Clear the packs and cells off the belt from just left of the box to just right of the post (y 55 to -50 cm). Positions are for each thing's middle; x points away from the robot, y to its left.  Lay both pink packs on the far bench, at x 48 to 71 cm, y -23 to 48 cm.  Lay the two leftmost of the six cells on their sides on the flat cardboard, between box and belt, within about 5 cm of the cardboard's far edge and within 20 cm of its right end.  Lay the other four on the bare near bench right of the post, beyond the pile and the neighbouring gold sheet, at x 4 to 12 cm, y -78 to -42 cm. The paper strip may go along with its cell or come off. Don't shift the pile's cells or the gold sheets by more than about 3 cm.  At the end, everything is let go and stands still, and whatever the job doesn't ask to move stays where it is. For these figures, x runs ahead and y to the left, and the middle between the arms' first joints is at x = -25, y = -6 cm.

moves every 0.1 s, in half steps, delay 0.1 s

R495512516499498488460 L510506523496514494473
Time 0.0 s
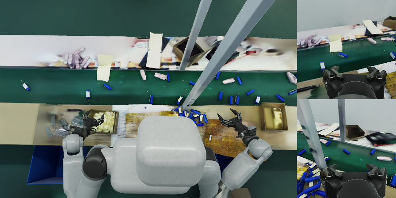C572 R617783321471557577594500535090e580765198 L419787322520561576597501474090e416740180

R490522531497494478460 L521512549489528487474
R479524540496492476466e529478484 L520516563487530487482e365504603
R479524542496492474485e535474482 L522520563485526487500e369486609
R474530534494492476495 L526524556481520489500
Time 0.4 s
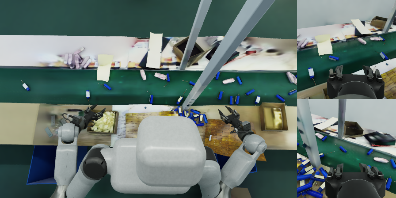C572 R616787327479562576592487537049e583764197 L425789331539564566590490457064e398741195

R476526538497492478500 L528524556481516491500
R475526542497492480500 L536520558481508491500e394432617
R475524544497492480500 L536524554480500493500e402418621
R477524542497494482500 L537526546480500495500
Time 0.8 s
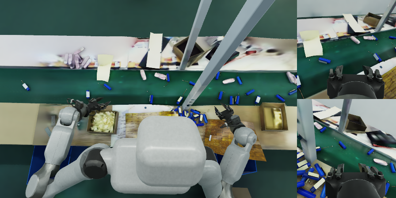C572 R612794335486567573587474541046e587763198 L432792343550568554585476452064e377733218

R479524542497494486500 L539526544480494495500
R477524542497494488500 L543524543480486493500e467460604
R479526542497494488500 L549524539480480493500e482478591
R477526540495494490500e509518540 L549524537480474495500
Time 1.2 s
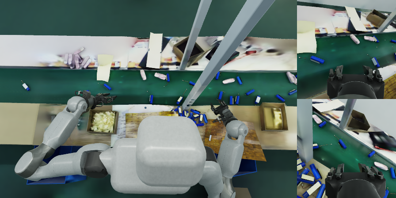C572 R608799343491570571582466545046e590765203 L441797353550573547586465464064e368726240

R479526540493494492500e505522546 L554520532482472495500
R477524542496494494500 L556514532484470493500e527562546
R479526542496494496500 L560512532487470493500
R481528539494496498500 L562514534489468493500
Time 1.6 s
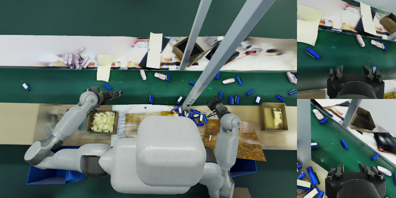C572 R604805350492573567579463550046e592768211 L451802360541578547590458490064e372734252

R483526541494494498500e504520556 L564514534489470493500e543562551
R481524543494492498500e498524560 L563514538492474495500e540546559
R479522545494494500500 L555518540494478500500
R479524543492492501500 L559520538494480502500
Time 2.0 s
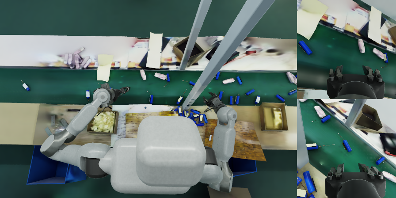C572 R600810358490577563576465555046e594771222 L463805367533580550589455512064e382748261

R483522543490490501500 L557518542497484508500
R487520545490490501500e499514572 L553518545499486512500e561532570
R489518549490488503500e497512578 L551518547503494518500e557520576
R481516553490488507500 L547520547504500524500
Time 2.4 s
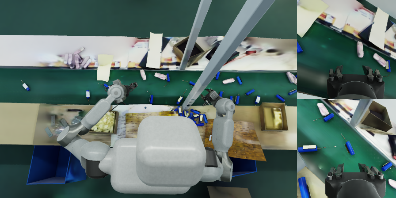C572 R597815366485581556572470563046e597772234 L474809376521583552590462523064e395758274

R491510551487484509500 L549520547506504528500
R497504550485482511500 L545520551510508533500
R508498536492490505500 L526514528505508520500e531490550
R506500530494492504500 L522516525503506516500e521484543
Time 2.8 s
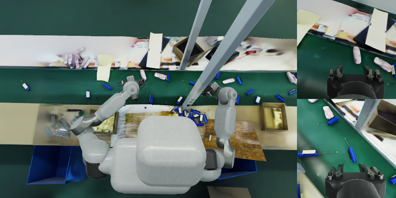C572 R594818375474585546566481572046e601770251 L483813385507583556596479518064e408761287

R498508526490488507500 L512516535507506522500
R502506530490490507500e534468556 L530518530507508520500
R503500522494494502500e534470532 L513512517503504512500
R509506511496496498500 L507512514501502508500e508486524
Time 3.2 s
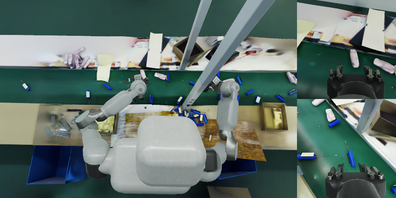C572 R593819380467586540562488578046e605767260 L487815390500581559599491513064e414759295

R503510510496496500500 L503514516503504508500e504484524
R499512510 L507514516503504508500
R499508510 L505512512502502506500
R496506506498498502500e509490509 L507508510
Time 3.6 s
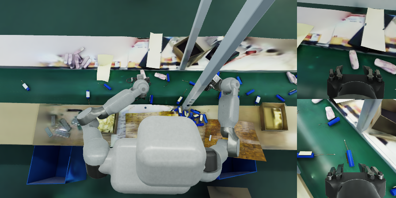C572 R594821381466586537560490579046e607764263 L489818393497580560599496511064e416758298

R496508506e509490509 L503508508502502504500
R504506506 L505506510e503488516
R502504506498498500500 L505508510500500504500e503486518
R500506504 L503506510502500504500
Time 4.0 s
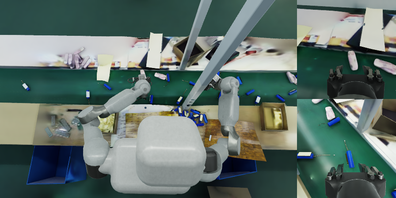C572 R593822383465587536560492580046e608763265 L490819395496579561599498510064e417757300

R500504504 L502506506
L500504502
hold
hold
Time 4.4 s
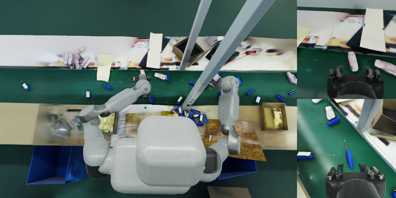C572 R593823383464587535559492580046e607763267 L490820396495578562600499510064e418756302

hold
R483512515500492506500 L500514526504500502500
R466524528499484510500 L497530552508500501500
R462526529497486510500 L492536555506500502500
R472532524499492508500 L487540549506498502500
R481544515500496506500 L491544545506498502500
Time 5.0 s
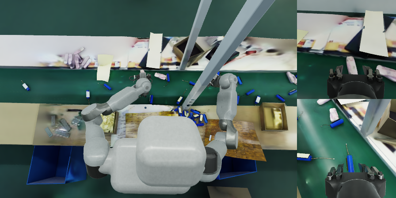C572 R588827388457585531552495585046e605762274 L490825405495575566600498509064e422756304

R488546507 L494554524
R490538501e471514512 L491554513
R496526502e473512510 L494542504
R492518503 L494532498
